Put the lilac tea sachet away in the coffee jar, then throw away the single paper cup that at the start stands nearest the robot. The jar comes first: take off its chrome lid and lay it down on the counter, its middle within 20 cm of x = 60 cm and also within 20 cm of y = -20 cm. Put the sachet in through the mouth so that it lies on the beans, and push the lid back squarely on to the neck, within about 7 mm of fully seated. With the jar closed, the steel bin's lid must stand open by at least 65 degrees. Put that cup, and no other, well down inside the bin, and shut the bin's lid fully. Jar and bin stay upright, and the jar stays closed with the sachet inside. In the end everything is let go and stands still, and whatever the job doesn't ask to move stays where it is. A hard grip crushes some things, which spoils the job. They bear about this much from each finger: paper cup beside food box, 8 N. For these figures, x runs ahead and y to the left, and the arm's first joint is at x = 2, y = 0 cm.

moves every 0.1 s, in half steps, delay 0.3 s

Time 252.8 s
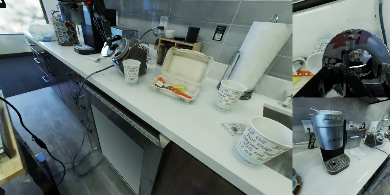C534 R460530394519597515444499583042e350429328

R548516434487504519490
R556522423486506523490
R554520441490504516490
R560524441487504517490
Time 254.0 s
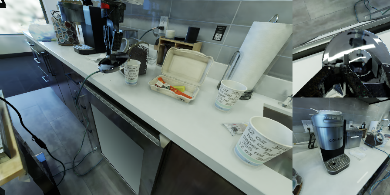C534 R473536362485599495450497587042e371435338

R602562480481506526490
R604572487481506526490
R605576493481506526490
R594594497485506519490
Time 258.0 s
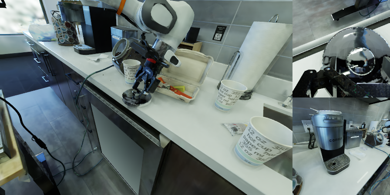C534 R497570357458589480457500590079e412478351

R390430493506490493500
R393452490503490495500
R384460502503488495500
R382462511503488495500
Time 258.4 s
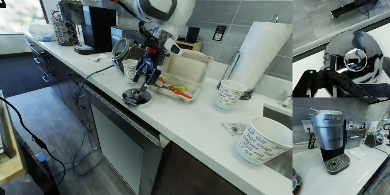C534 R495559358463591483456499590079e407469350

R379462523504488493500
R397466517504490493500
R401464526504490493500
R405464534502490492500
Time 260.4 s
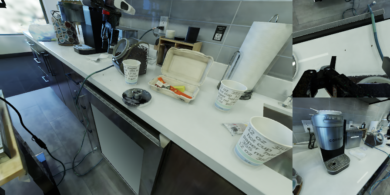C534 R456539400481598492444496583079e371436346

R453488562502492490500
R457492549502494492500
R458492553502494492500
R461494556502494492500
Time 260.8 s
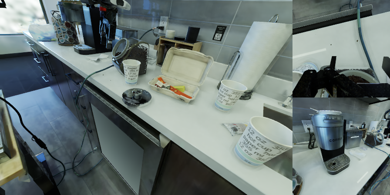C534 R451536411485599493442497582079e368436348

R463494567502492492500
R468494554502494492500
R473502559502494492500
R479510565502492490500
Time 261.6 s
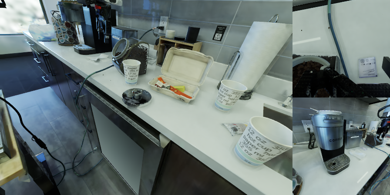C534 R443535433493600499438496579079e366436351

R506556565501490486500
R504548549499492489500
R506558541499492489500
R512566536499492489500
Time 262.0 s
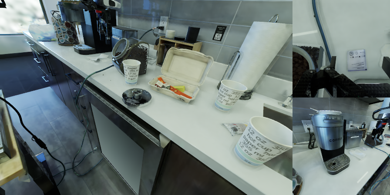C534 R443540443498600503436496577079e368438356

R514572533499492487500
R511564523499492489500
R507558514498492493500
R503550505497494495500
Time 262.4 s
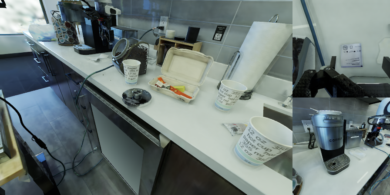C534 R444549451502600506434497575079e370442361

R500542498495494495500
R499536496495494497500
R498530493495494497500
R498526493495494497500
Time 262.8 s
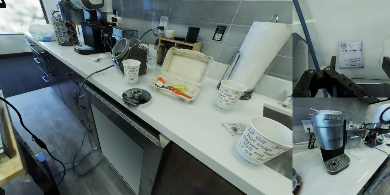C534 R445557453503600507434497575079e373445364

R498524493495494497500
R498524493495494497500
R498526493495494497500
R498522493495494497500
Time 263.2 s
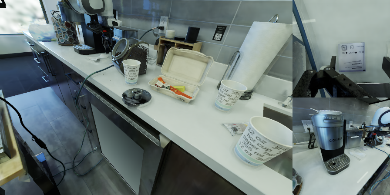C534 R445561454503600506433498575079e374446366

R496516493495494497500
R496510493495494497500
R496506493497494497500
R496504493497494497500
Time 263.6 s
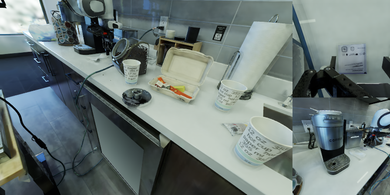C534 R446564454503600506433498575079e375447367

R496504491495494497500
R494504492497496497500
R494504492
R496504493
R498502491
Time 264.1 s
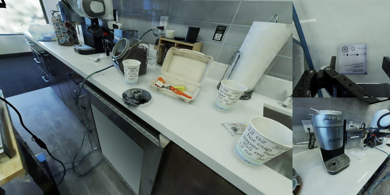C534 R446564454504600506432499574079e375447367

R502500492
R501498494
R501496496
R499496498
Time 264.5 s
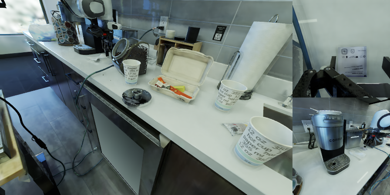C534 R445565453505600505432500573079e375447367

R496496499
R496496499
R496496499
R499496498
R499496498
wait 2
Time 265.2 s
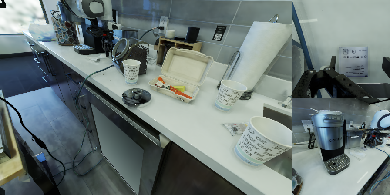C534 R445565453505600505432500573079e374447367

hold
hold
hold
R508520508498498501500
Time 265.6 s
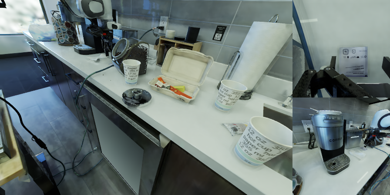C534 R445564453505600505432500573079e374447367

R514536512
R518546517497496503500
R522550520
R523548522
R523542522
R522536520
R520532518
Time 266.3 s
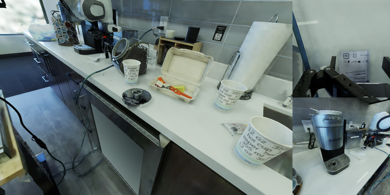C534 R445569453504600503432500573079e376449369

R518530517
R518530517
R518530517
R518526517
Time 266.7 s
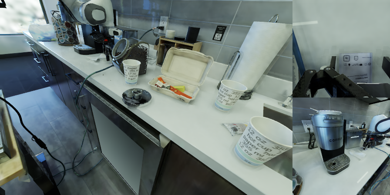C534 R445573453504600503432500573079e377451370

R517520515
R517514515
R517512515
R517510515
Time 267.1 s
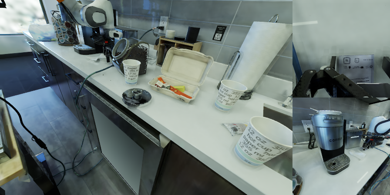C534 R446575454504600503432500573079e378452371

R517512515
R515512512
R510510509
R505506505
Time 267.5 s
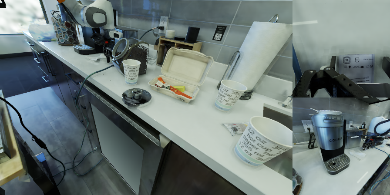C534 R446576454504600503431500573079e378452372

R499500504
R493498502
R492498500
R492498500
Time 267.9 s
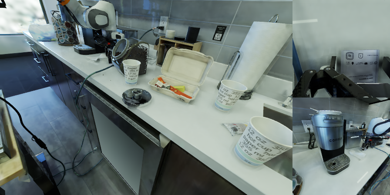C534 R449577455504600504431500572079e379454373

R492498498
R495498497
R495498495
R495498495
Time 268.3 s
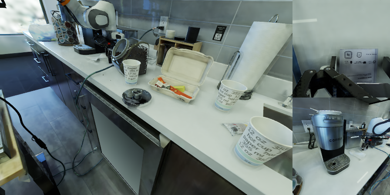C534 R448577456504600504430500572079e379454373

R495498495
R495498495
R495498495
R495498495
R495498495
R497498495
R497498497
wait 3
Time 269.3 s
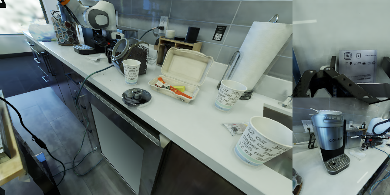C534 R448577456503600504431500572079e379454373

R499498498500500500460
R500498500500500500460
R498500500500500500460
R498506500500500500460
R496510499500498500460
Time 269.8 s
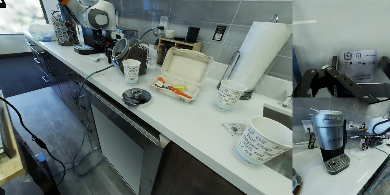C534 R448576455503600504431500572066e379454373

R496510501500498500460
R498510501500500500460
R498510501500500500460
R498510501
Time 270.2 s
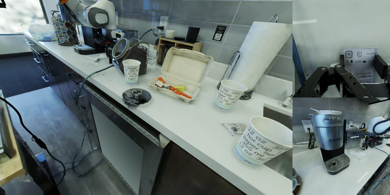C534 R448576455503600504431500572055e379454372

R498510501
R498510501
R498510501
R498510501
R498510501
R498510501
R498510501
R498510501
R498510501
R498510501
R498510501
R498510501
R498510501
R498510501
R498510501
R498482500
R498452501
R494406490501500496490
R495364480504502493490
R485342453509506488490
R475338426513508483490
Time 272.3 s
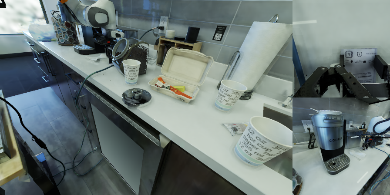C534 R447573455503600504431499572055e377451370

R468348399513510481490
R467356384514512479490
R486370375517512473490
R502380369520514470490
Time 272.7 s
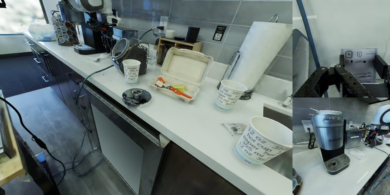C534 R445552450507599509432499573055e369441359

R526410379520514470490
R544436391519514472490
R555456411519512474490
R551470437516508477490
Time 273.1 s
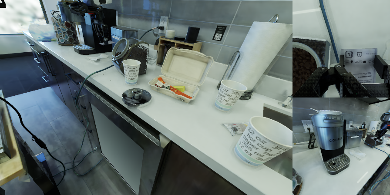C534 R443535432518597515435500576055e357431342

R553478454513506481490
R552482466511504480490
R554482472511502482490
R551482476508502484490
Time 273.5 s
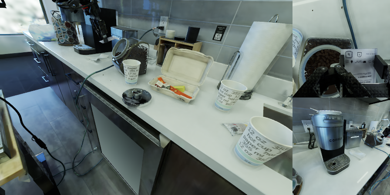C534 R449532420527594521440499580055e351429333

R548482481508500485490
R543480486508500485490
R540480489508500485490
R537480491507500487490
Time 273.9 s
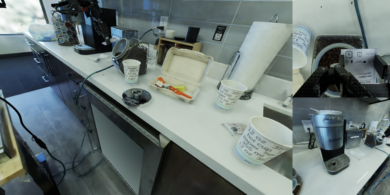C534 R454532416531592523442499582055e351429331

R535480490505500487490
R535480490505500487490
R533480492505498489490
R530480495504498491490
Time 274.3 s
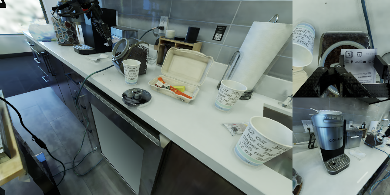C534 R457532414534591525443499582055e351429331

R527478499504498491490
R524478504504498491490
R521478505504498491490
R521480505504498493490
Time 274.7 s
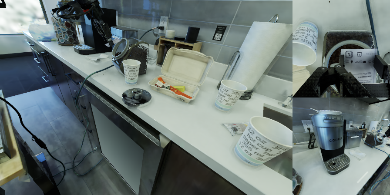C534 R458533412535590525443499582055e351429331

R522480503504498493490
R518482502501498494490
R512486503
R507490504
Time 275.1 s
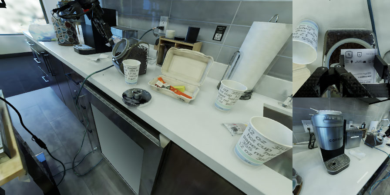C534 R459532413537589526443499582055e351429330

R505492505
R503496503
hold
hold
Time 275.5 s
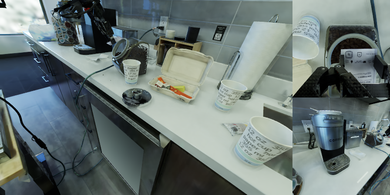C534 R461530413538588527443500582055e351429330

hold
hold
hold
hold
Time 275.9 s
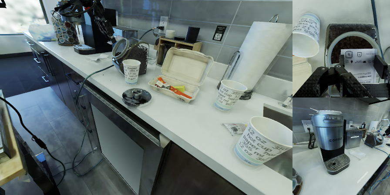C534 R461530413538588527442500582055e351429330

R507520506
R514538510
R521554516
R530560522
R528546521
R532536527
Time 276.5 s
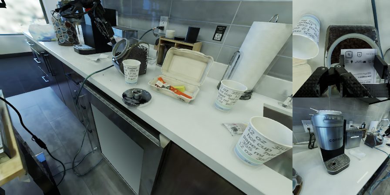C534 R461533413538589526442501581055e353429332

R536524528
R536518530
R531514524
R526516521
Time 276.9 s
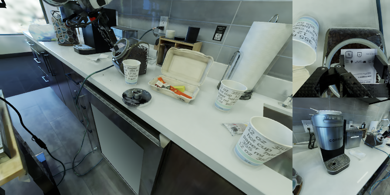C534 R464539415538589525442501582055e357430337

R522516518
R520518518
R518520517
R518520517
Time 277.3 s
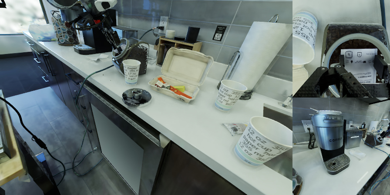C534 R467541417538589525442501582055e360432340

R518518517
R515514514
R512510511
R510506511
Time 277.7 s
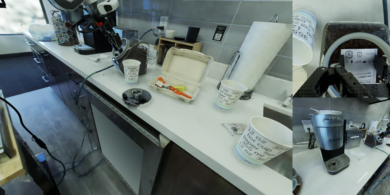C534 R469543418538589525442501582055e362432342

R508504508
R506504508
R506504508
R504504507
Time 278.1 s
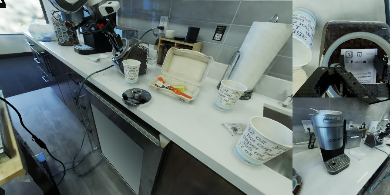C534 R470543419538589525442502582055e363433343

R503504505
R501502504
hold
hold
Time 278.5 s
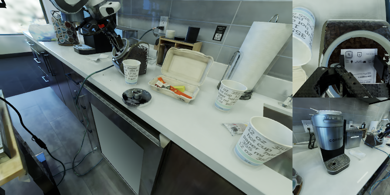C534 R471544419538589526442500582055e364433343

R498498501502502500514
R498498500500502500509
R499500498500502500509
hold
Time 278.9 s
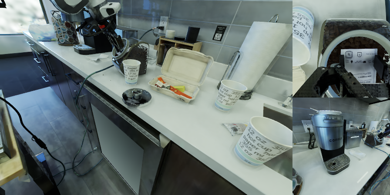C534 R471544420538589527442500582055e364433344

hold
hold
hold
hold
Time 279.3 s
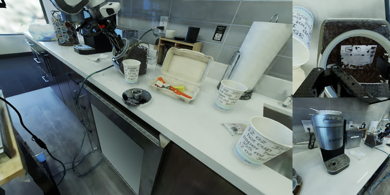C534 R471544420538589527442500582064e364433344

hold
hold
hold
hold
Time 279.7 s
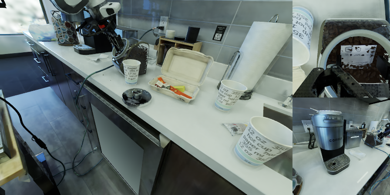C534 R471544420538589527443500582064e364433344

hold
hold
hold
hold
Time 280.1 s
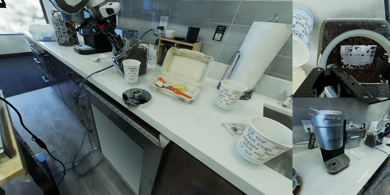C534 R470544420538589526443500582064e364433343

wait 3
R493482494
R486466488
R477448484
R470438478
R469438453496500509500
R471440429492502516500
R488462408486502523500
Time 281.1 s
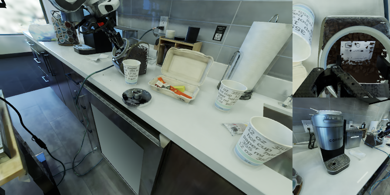C534 R470539419540588527443500582064e361432341

R500484401485502527500
R512500404484500531500
R522510413483500533500
R528512421483500535500
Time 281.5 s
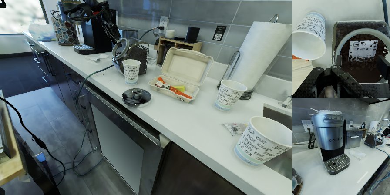C534 R468533407534592521446500584064e357430335

R531514436485500533500
R537518441485500535500
R542522440482500537500
R541520453485498533500
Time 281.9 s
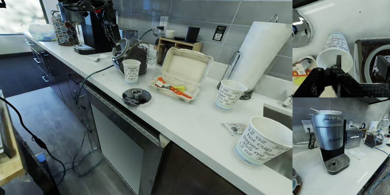C534 R471535391520597512449500586064e359430334

R545520452485498535500
R548522450484500537500
R542518465487500534500
R550520465487500536500
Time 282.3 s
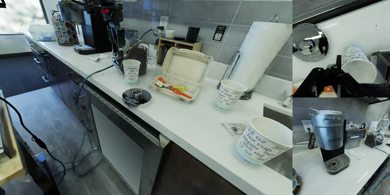C534 R475538379506600502451501587064e366433338

R553524462486500540500
R545520476490498532500
R553528476489500534500
R556534473486500538500
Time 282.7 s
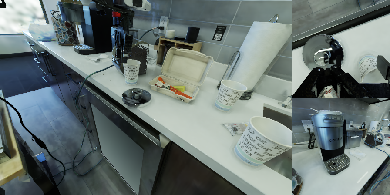C534 R480540369490599493454501589064e377438343

R547526485490498532500
R557538488492498533500
R558550490492500533500
R558552492492500531500
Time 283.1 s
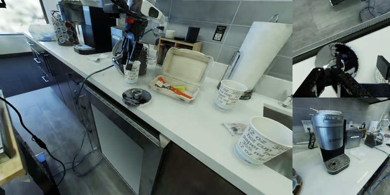C534 R486544361475596485456503590064e390448348

R549568500496498524500
R538576512499496518500
R526574521502494515500
R516556527505494512500
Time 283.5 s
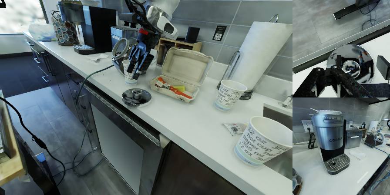C534 R493551355463590479458504591064e403462351

R509542529508494508500
R503532528509496506500
R499526527511496507500
R501524529511496505500
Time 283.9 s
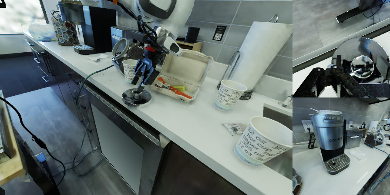C534 R496562354460588476458505591064e409473352

R501524529511496505500
R503526528511496505500
R505528528512496503500
R507528529512496503500
